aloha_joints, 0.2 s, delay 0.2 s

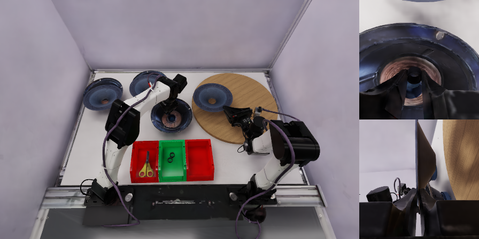R joints -3 101 19 76 -23 86, 382 -223 130, 93 35 -10, -9 -5 -99, 2. L joints -35 132 114 -64 -23 -75, 411 64 67, 33 25 -91, 66 -75 3, 19. Camera -112 10 856, 51 -1 -86, -1 -100 0
[-0.605, 2.305, 1.987, -1.113, -0.396, -1.304, 0.22, -0.052, 1.760, 0.331, 1.319, -0.409, 1.501, 0.02]

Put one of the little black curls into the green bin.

[-0.654, 2.242, 2.092, -1.303, -0.391, -1.314, 0.06, -0.052, 1.760, 0.331, 1.319, -0.409, 1.501, 0.00]
